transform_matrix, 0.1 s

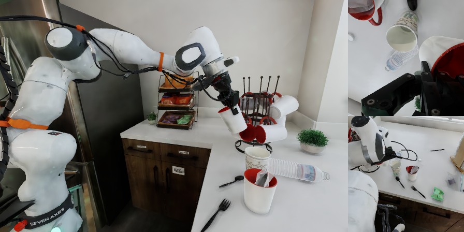R 657 -251 277, 26 -34 -91, 43 88 -20, 5. Camera 130 -565 426, 56 79 -27, 81 -59 -5
matrix: -0.864 0.434 0.256 0.657 0.340 0.878 -0.338 -0.251 -0.372 -0.205 -0.906 0.277; gripper: 0.005

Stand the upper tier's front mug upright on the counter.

matrix: -0.880 0.454 0.137 0.648 0.426 0.884 -0.192 -0.247 -0.209 -0.111 -0.972 0.228; gripper: 0.000
